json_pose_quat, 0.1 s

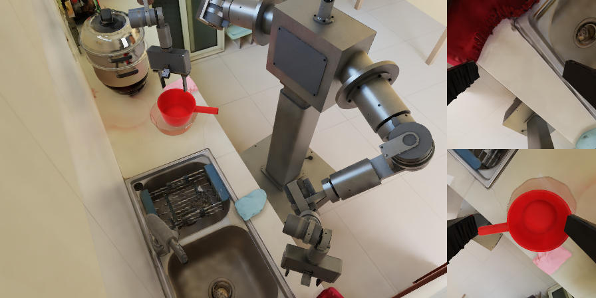R 446 -323 270, 5 17 -98, 54 -84 -12, 96. L 503 538 94, 5 3 -100, 58 -81 0, 96. Base. Camera 898 630 1228, -36 -48 -80, -80 60 0
{"right": {"position": [0.446, -0.323, 0.270], "rotation": [0.074, -0.957, -0.277, -0.046], "gripper": 0.096}, "left": {"position": [0.503, 0.538, 0.094], "rotation": [0.008, -0.951, -0.307, -0.027], "gripper": 0.096}, "base": [0.000, 0.000, 0.000]}

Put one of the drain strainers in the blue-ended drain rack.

{"left": {"position": [0.546, 0.530, 0.106], "rotation": [0.015, -0.966, -0.252, -0.064]}}
